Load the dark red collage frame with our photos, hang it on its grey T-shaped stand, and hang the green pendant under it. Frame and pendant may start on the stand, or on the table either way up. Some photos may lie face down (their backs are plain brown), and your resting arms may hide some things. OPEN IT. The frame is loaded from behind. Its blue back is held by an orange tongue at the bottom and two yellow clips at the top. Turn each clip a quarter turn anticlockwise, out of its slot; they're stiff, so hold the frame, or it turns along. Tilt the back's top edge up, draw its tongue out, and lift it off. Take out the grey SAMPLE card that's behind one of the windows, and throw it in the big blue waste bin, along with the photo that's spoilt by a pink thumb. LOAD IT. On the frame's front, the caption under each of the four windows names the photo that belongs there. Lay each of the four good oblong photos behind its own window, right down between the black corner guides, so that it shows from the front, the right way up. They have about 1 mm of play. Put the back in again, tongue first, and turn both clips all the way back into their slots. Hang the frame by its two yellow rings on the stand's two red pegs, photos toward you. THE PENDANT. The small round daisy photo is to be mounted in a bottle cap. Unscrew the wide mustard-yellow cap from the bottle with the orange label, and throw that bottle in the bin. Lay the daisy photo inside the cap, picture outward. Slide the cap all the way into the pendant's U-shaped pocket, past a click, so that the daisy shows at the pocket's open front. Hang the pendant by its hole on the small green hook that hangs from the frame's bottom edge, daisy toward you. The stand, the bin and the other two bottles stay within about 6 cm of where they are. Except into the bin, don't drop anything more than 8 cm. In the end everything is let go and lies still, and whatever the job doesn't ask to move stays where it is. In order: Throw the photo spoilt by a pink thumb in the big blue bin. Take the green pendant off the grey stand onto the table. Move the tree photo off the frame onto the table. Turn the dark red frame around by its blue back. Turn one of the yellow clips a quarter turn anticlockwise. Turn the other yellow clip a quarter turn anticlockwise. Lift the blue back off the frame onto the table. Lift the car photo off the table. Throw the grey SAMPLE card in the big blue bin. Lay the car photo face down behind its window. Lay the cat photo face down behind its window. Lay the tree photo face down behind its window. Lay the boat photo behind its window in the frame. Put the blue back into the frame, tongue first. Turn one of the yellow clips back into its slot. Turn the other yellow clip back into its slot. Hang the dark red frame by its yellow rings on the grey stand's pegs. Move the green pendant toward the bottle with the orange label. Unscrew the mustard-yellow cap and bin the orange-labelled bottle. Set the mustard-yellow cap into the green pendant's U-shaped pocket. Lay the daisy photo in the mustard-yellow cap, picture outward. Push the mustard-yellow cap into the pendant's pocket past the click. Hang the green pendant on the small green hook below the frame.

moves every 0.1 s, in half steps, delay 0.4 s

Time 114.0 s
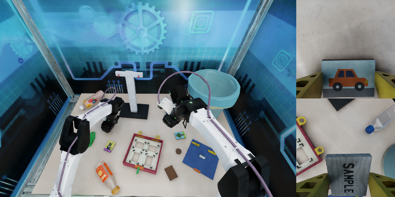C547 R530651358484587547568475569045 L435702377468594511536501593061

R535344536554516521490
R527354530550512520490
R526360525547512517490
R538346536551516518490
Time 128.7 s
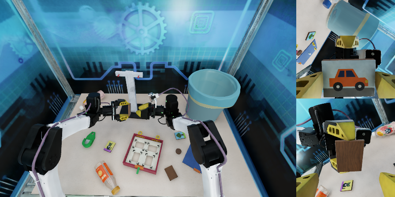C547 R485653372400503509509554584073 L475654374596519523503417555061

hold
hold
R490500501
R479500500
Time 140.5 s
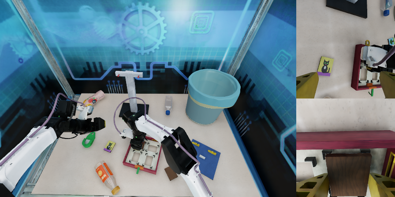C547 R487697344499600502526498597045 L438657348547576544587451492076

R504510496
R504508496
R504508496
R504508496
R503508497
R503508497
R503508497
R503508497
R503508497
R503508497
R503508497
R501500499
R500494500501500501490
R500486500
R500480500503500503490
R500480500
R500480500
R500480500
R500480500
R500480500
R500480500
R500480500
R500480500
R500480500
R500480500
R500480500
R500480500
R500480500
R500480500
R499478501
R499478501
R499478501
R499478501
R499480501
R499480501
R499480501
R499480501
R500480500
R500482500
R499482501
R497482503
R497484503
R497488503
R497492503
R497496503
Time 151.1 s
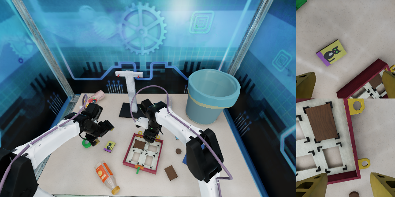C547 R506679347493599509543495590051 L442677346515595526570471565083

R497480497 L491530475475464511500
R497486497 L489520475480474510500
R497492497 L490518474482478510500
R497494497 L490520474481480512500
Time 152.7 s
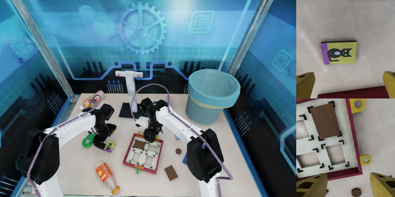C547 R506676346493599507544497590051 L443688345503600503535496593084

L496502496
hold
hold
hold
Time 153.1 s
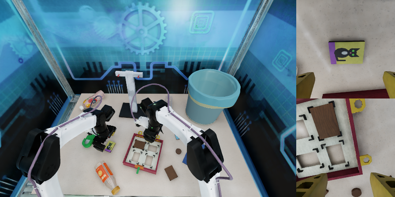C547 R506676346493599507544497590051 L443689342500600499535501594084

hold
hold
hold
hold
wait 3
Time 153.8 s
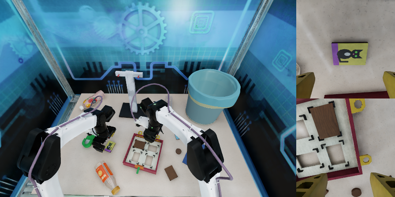C547 R506676346493599507544497590051 L442689342499600499535502594084

L500514506504500499500
L500530508506500497500
L501546510507500496500
L501556510506502497500
L501550510506502497500
L499544511
L498538507504502499500
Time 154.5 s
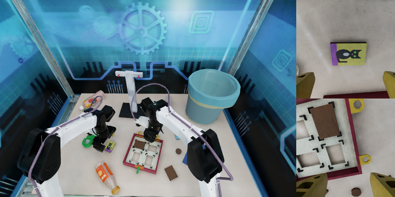C547 R506676346493599507544497590051 L443690342500600499535501594084

L498536504
L497532503
L496530498500502500500
L496532498
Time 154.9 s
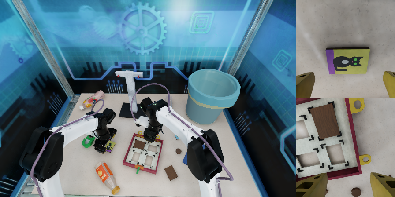C547 R506676346493599507544497590051 L443696343500600501535499594084

L494536497499502501500
L494536497
L494530497
L494522497
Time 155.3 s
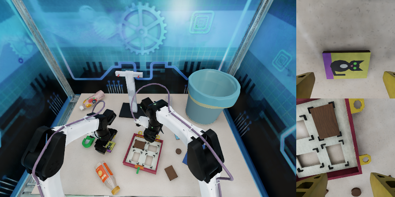C547 R506676346493599507544497590051 L443698343500600501535499594084

L496518498
L496518498
L496518498
L496514498
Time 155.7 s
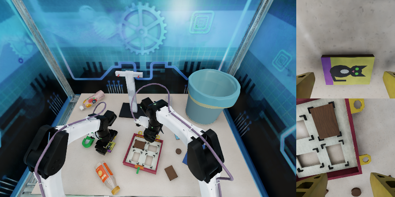C547 R506676346493599507544497590051 L443700343500600499535501594084

L497510500
L497504503
hold
hold
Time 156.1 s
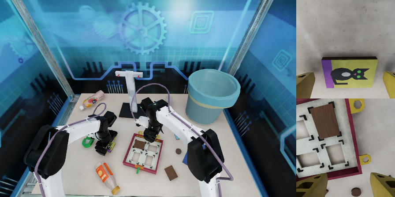C547 R506676346493599507544497590051 L442702343500600499535501594084

hold
L500500497497500500460
L500500497497500500460
L500500497497500500460
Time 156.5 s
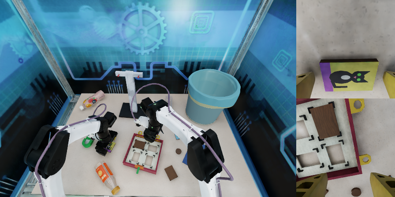C547 R506676346493599507544497590051 L443703343500600500535500594084

L501498499499500501460
L501498499499500501460
L500498500499500501460
L499498499
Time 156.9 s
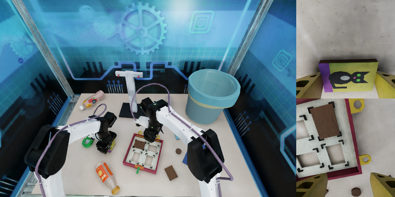C547 R506676346493599507544497590051 L442703343500600500536500593061

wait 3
R503496492502504517500 L499490501501498499490
R508490485504508531500 L500482506504498499490
R508478479506512546506 L501470507506500497490
R498462489511512554506 L504456507507500496490
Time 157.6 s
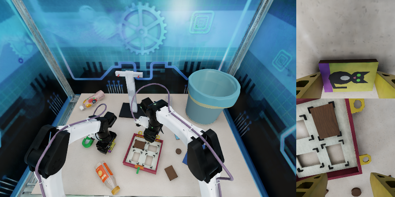C547 R506676346493599507544497590051 L442703343500600500536500593061

R485454489514510560507 L507432507509500495490
R481456485512508562500 L508408506509502495490
R483454478511506560505 L527394494511508482490
R483448475510504559500 L542386481511514471490
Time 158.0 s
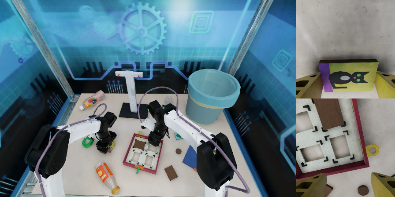C547 R512676340480598508550503587056 L442702343499600499536501593061

R480452483509502549500 L544406474510514469490
R478448479509502549500 L557414465509520462490
R483448469509502551500 L569418460506524456490
R486456472508502544500 L564430461505522461490
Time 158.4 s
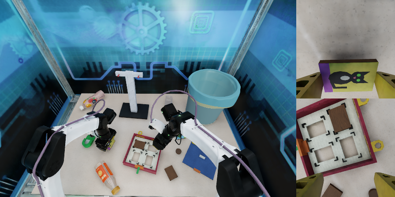C547 R514672335460591513553512584061 L443695344501600501537499593061

R486448467509502546508 L567428455505524458490
R483444464512500549508 L571428450505526455490
R485454468509500543500 L562436455506522459490
R485448465509500546500 L566428451506524456490
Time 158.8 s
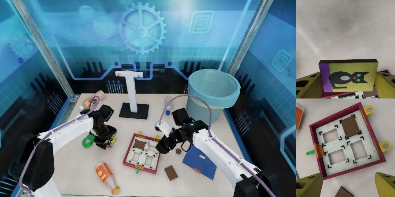C547 R516666328441579518553521582062 L450683341516599505543488589061

R483444464509502549500 L571424450507526454490
R486452467508502541500 L563432456505522458490
R485446465509502546507 L568426452507524454490
R483442464509502549507 L571420450507526451490
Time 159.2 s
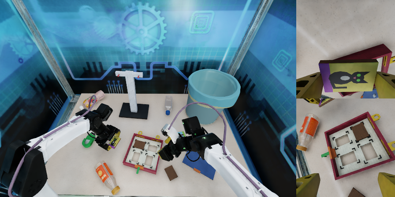C547 R516660322429566523551527582070 L457676337530595504549481585061

R486452470508500541500 L563428454508524455490
R484440471509500543500 L569420454511526452490
R484432471510502547500 L572416451511528450490
R489444475508500541500 L564424458511524455490
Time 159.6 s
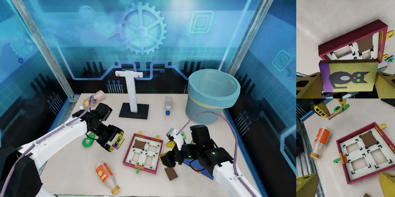C547 R516657315420554527550533580074 L463670333543590502552474581061

R490428474509500546500 L572414457513526448490
R491414475509500549500 L577404457516528443490
R493398468509500554500 L586392452517532436490
R495380467511498557500 L590384448519534432490
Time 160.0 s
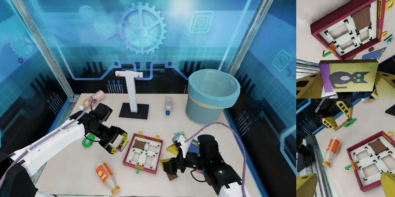C547 R516652308413537532546540579076 L470664327555583497555466577061

R499366472511496560500 L591380445518534430490
R501360472510496559500 L591378445516534429490
R501390480509496543500 L586376446515534430490
R502424487509496527500 L581376446515532430490
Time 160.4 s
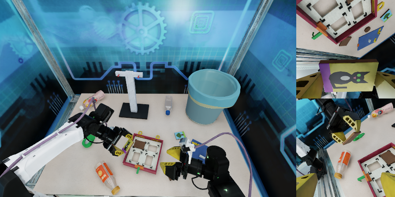C547 R516641303408512537538548579076 L480655321570571491556453569061

R499456493506496516500 L559390455513526440490
R499474496505496509500 L553390455513526443490
R497480497505498506500 L550390454514526444490
R499484499506498503500 L548392451514528447490
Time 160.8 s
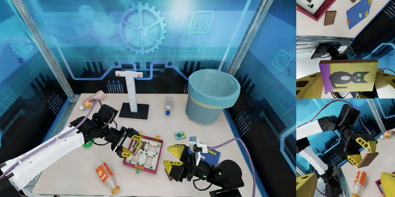C547 R516627300407492536527552581076 L491647316581556485552440561061

R497488500 L533406456512524454490
R499492501 L526410460512522457490
R497496503 L520418463512520460490
L520422460512520462490
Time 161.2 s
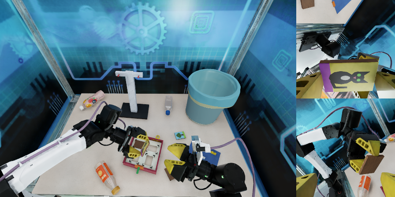C547 R516624299407487535524552582076 L499639312588542479546431556061

L518424460512520465490
L515428463513518467490
L510432464512518468490
L509436465510518469490
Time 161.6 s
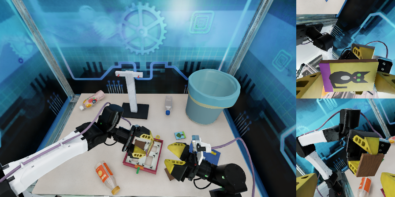C547 R516623300407486535524551583076 L504633310592531475540425553061

L508438464511518471490
L506442465511518471490
L502450466510518475490
L499456469510516478490
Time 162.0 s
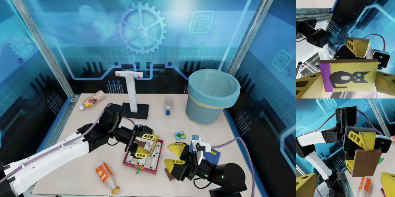C547 R516623300407486535524551582076 L507630308593526473537423551061

L497458470509514481490
L497460470509514481490
L496462471511514482490
L496462474511512482490
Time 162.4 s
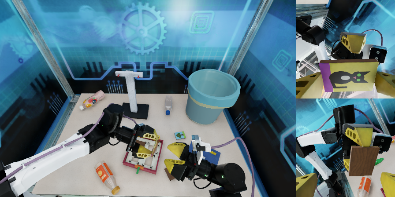C547 R516623300407486535524551582076 L508628308593522472534421550061

L495462483511508485490
L495466488511506488490
L497474494509502489490
L499484499506500495490
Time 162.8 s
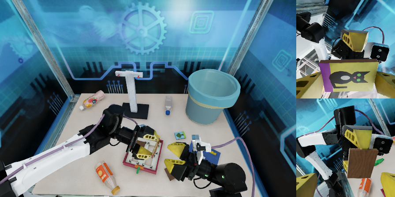C547 R516623300407486535523551583076 L508627306593520469534420550061

L501494501
hold
L503504503
L501504504
